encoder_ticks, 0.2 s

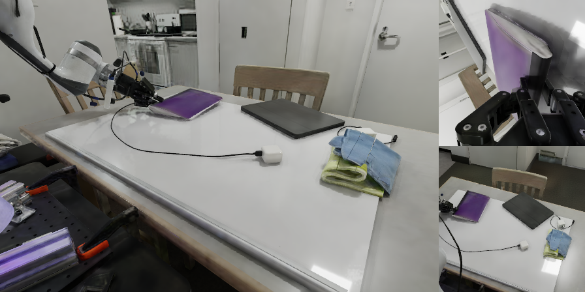R joints 74 69 -41 -86 -26 128 52, 617 295 39, 52 -70 -48, 0 57 -82, 25. Camera 43 -451 312, 70 55 -46, 61 -79 -1
2895,2834,1581,1067,1749,3504,2645,25

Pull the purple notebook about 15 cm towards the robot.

2897,2833,1579,1065,1750,3502,2645,0
